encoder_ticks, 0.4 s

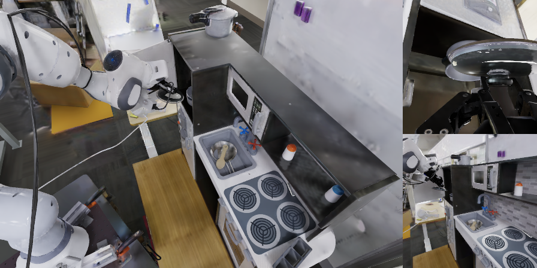R joints 39 10 -23 -135 2 186 11, 648 173 223, 67 13 -73, -11 99 8, 31. Camera 189 -473 816, 46 47 -75, 71 -70 0
2489,2162,1784,515,2070,4163,2176,31

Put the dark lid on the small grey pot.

2638,2476,1608,718,2191,4297,2270,0
